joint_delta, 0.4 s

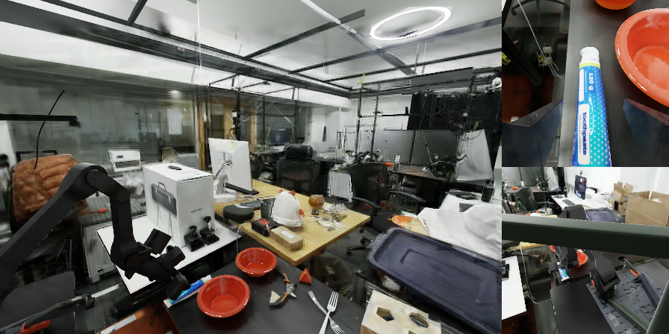R joints 14 137 46 43 10 11, 421 76 66, 68 -1 -73, -1 -100 0, 61. Camera 182 -548 595, 66 73 -18, 74 -67 0

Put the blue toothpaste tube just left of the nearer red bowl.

R505455467489503507501
